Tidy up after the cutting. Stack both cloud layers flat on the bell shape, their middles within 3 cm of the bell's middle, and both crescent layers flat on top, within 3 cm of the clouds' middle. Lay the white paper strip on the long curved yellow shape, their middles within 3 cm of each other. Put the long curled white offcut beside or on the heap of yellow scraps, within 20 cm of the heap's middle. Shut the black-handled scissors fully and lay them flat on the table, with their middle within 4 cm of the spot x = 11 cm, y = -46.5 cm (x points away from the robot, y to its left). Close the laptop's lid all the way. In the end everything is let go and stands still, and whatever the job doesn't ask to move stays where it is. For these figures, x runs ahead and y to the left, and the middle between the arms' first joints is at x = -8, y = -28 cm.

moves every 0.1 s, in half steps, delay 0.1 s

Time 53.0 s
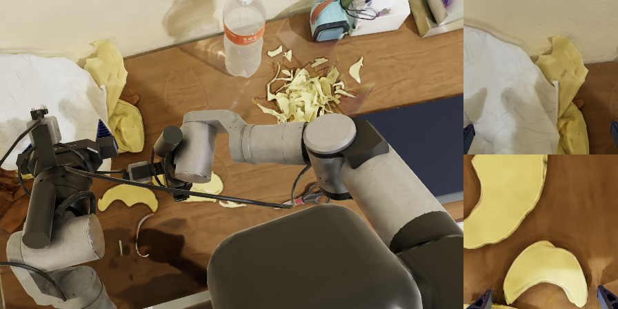C580 R460793291463592491477500597079e539693285 L424727307484560579598500520104e451720202

R500506500
R502506500
R500506500
R500506500
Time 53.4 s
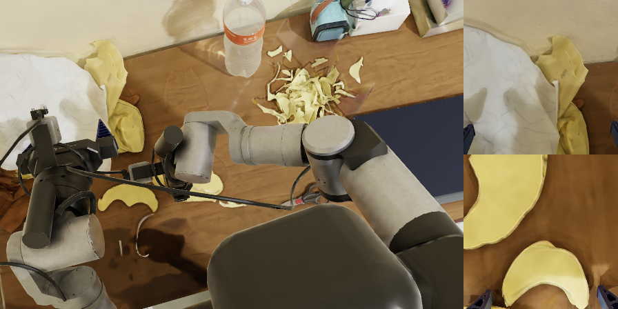C580 R459794291463592491477500597079e538693285 L424727307484560579598500520104e451720202

R500506500
R500500500
R500500500
hold
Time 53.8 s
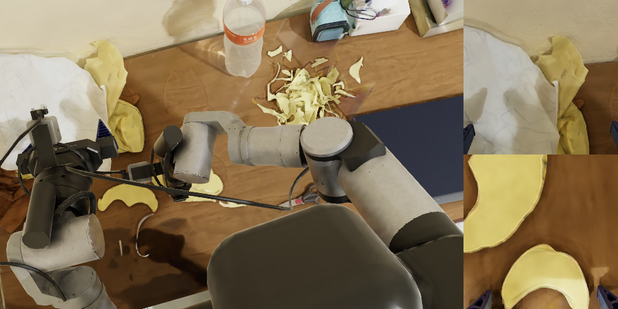C580 R459794291462592491477500597079e538694284 L424727307484560579598500520104e451720202

hold
R505502503500500500493
R509502504500500500493
R509502504500500500460
R507502504500500500460
R505502503500500500460
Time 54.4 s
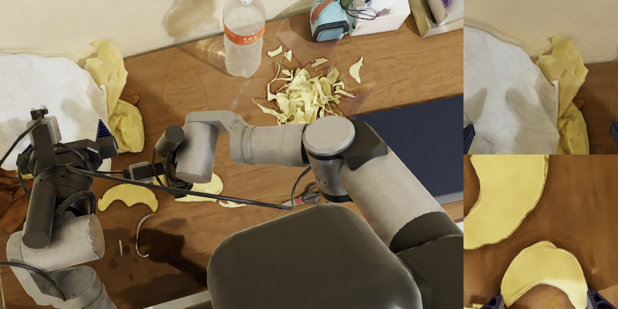C580 R460794291462592491477500597060e539694285 L424727307484560579598500520104e451720202

R504502503500500498460
R504502503500500498460
R504482503
R504462503
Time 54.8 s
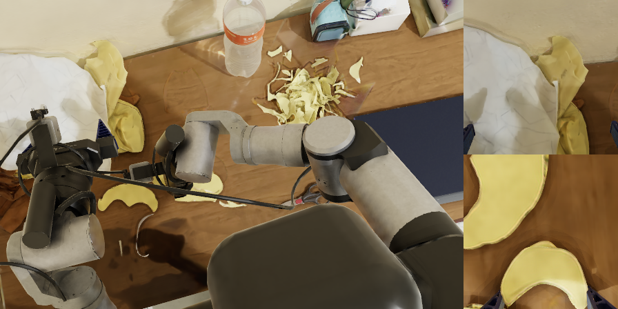C580 R460793291463592491477501597060e541693286 L424727307484560579598500520104e451720202

R519446479
R536444454
R526466462
R504488480
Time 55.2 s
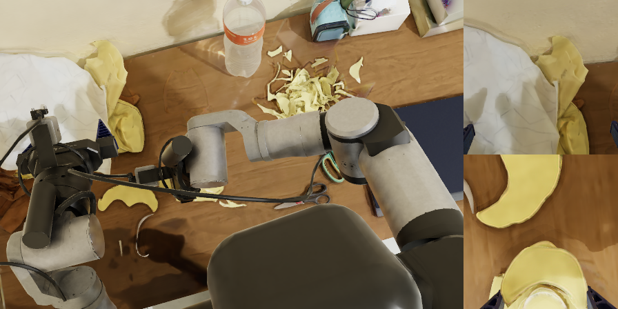C580 R465785287463592491477500597060e547690291 L424727307484560579598500520104e451720202

hold
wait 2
R522498504500508500490
R543496509500516500490
R571500512500524498490
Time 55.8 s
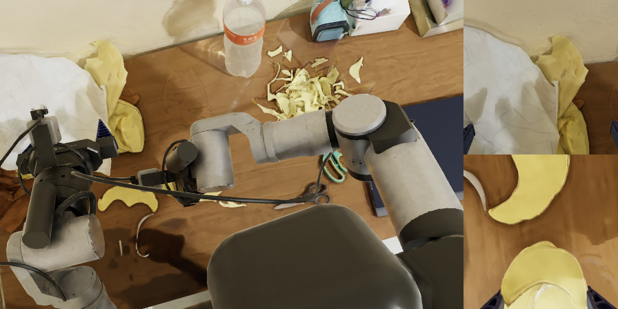C580 R468783287462592493481500598060e551690293 L424727307484560579598500520104e451720202

R584500511500528498490
R566518507500518498490
R537532499498508500490
R515534499
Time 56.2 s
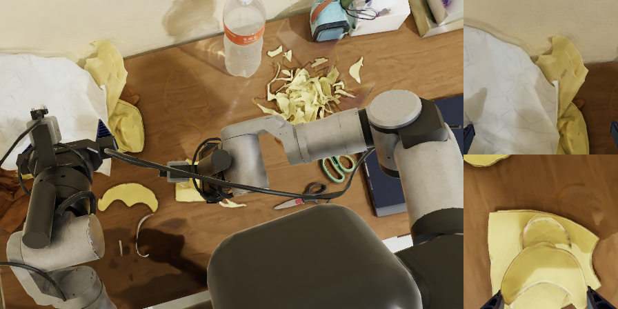C580 R481786289462593499496500600060e563691294 L424727307484560579598500520104e451720202

R509532504
R502518500
R500506500
hold
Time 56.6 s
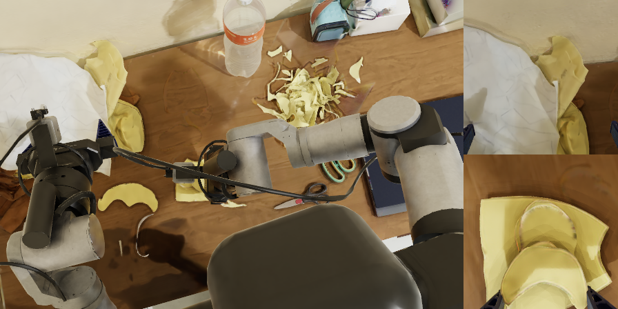C580 R483791289463593499497500600060e564693292 L424727307484560579598500520104e451720202

hold
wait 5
R500500500500500500516 L493514484496496497500
R500500500500500500516 L488526467491490496500
R500498500500500500514 L475554434481482492500e481494451
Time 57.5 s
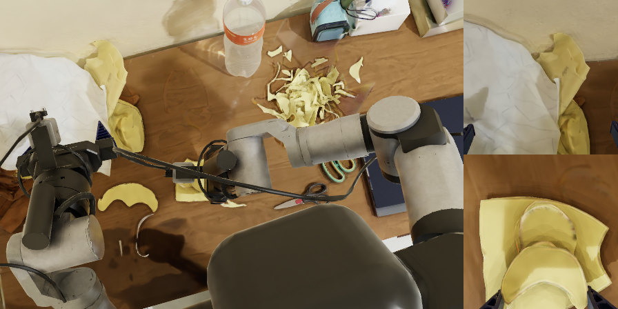C580 R483791289462593499497500600067e564693292 L423728305483561577598500522104e451720201

L467572410476476489500e475490434
R502482500 L462586394471472490500
R504466499 L465584393472472488500
R522444502500506500500 L466582389472470486500e488484438
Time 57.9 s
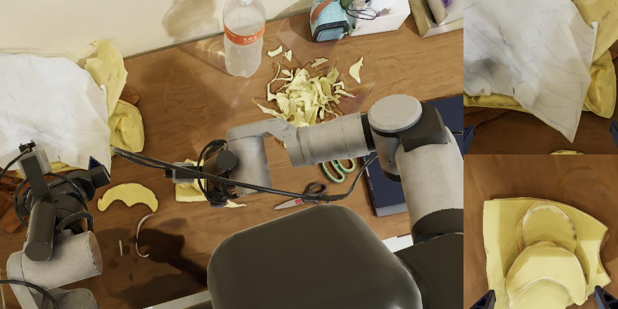C580 R483788289462593499497500600075e566692293 L416743286476575562592498539104e449719190

R543432501500510498500 L466580385472470486500e476480436
R581446502501520496506 L474576378472470488500
R606464499499528496506 L476570377474464489500
R627476497495530493508 L480562378485452493483e528478432
